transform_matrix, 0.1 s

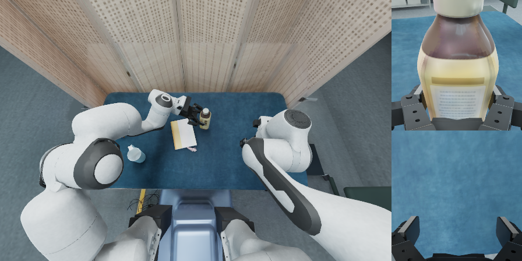R 419 -292 216, 0 0 -100, -12 -99 0, 80. L 610 -55 147, -19 -89 -42, -98 21 0, 57. Camera 239 -21 870, 38 2 -93, 4 -100 0
right matrix: 0.993 -0.118 0.004 0.419 -0.118 -0.993 -0.002 -0.292 0.005 0.001 -1.000 0.216; gripper: 0.080
left matrix: -0.085 -0.978 -0.191 0.610 -0.408 0.209 -0.889 -0.055 0.909 0.002 -0.417 0.147; gripper: 0.057

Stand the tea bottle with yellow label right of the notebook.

right matrix: 0.993 -0.118 0.004 0.419 -0.118 -0.993 -0.002 -0.292 0.004 0.002 -1.000 0.216
left matrix: -0.083 -0.978 -0.192 0.609 -0.411 0.209 -0.887 -0.054 0.908 0.005 -0.419 0.142; gripper: 0.018
